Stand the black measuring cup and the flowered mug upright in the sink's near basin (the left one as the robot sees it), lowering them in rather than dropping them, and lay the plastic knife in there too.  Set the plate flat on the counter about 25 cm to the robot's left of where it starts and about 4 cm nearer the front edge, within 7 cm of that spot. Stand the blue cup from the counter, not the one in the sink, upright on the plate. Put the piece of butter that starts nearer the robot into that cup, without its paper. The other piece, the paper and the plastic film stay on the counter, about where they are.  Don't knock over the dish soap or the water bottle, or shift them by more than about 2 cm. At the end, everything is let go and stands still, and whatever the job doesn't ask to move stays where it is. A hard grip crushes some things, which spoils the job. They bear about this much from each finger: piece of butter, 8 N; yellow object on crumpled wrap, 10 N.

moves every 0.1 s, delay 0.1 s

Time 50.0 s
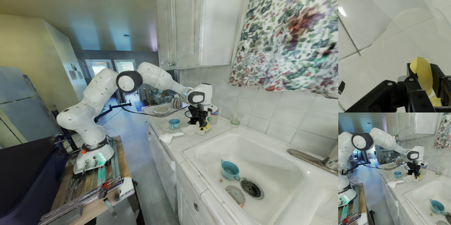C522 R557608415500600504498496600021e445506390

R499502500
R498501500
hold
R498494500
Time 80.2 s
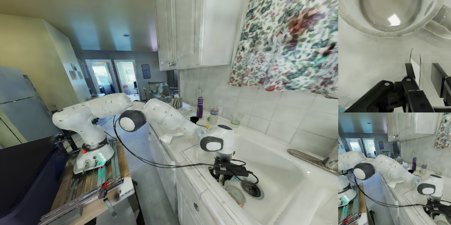C522 R564654339499598480402502518026e454546366

R501487500
R501469500
R500453500
R499432500
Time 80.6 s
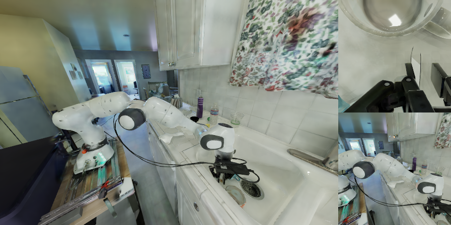C522 R565648339500598480402503518026e454541366

R496418501
R494409501501502501500
R492406502502505501500
R492407503505510499500
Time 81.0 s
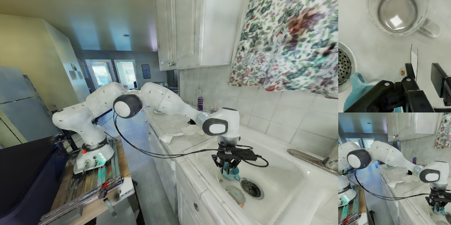C522 R566622338499598479402504520026e452525366

R493410505507515498500
R492424518509518497500
R491436531509520496500
R489460555509521496500
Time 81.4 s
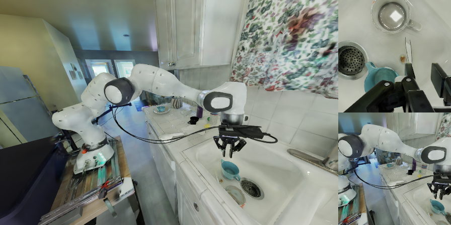C522 R565594341500599485407505536026e447511368

R487477574509521496500
R484491587508520497500
R484497592508520496500
R486499592508520495500
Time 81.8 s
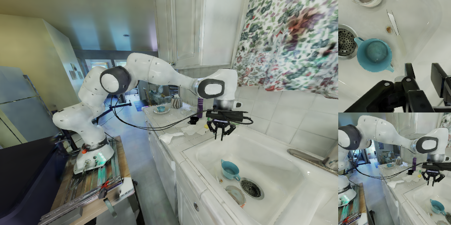C522 R561588366500600493417504555026e443501373

R487499589508521494500
R487498587507521494500
R488497586507521493500
R489496586508521493500
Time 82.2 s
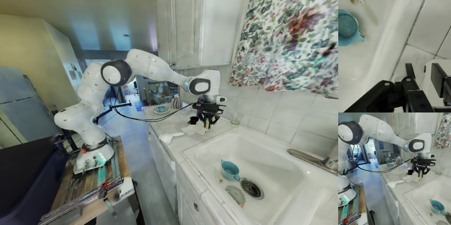C522 R557588391502600498428503570026e439495381

R490496586508521493500
R492496576507519494500
R494496566507517495500
R499497547506513495500
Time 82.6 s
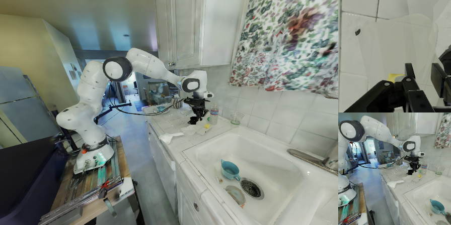C522 R552587421507600503445501584026e435491389

R502498531505509496500
R506499514504506496500
R508499505503504497500
R509499501503502497500
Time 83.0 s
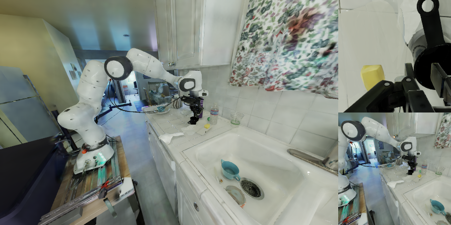C522 R550586429509599504451501587026e433490392

R509499501502501497500
R509499501502501497500
R509499501502501498500
R507499500
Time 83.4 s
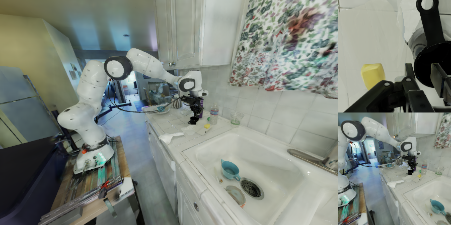C522 R551586429510599505452500588026e433490392

R506500499
R505500499
R504501499
R503501500
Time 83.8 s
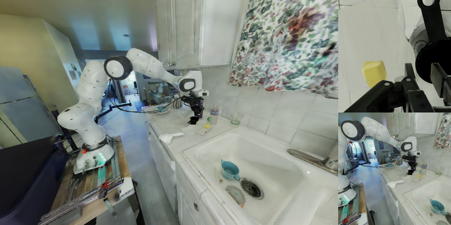C522 R552586429511599506453500588026e433490392

R502501501
R502501501
R502501501
R502501501
R502501501
R502501501
R501502501
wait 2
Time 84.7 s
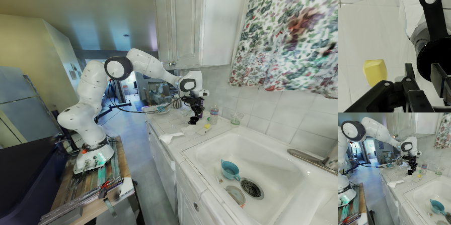C522 R552586429511599506452500588026e434490392

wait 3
R500504501
R500509502
R501518504
R503526505
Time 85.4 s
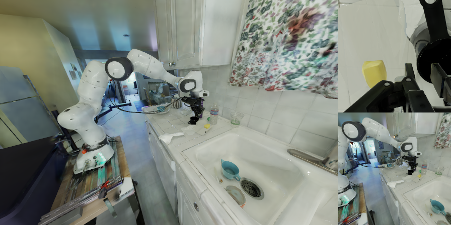C522 R552588429510599506452500588026e435491392

R505529505
R506531504
R507526502
R507521501
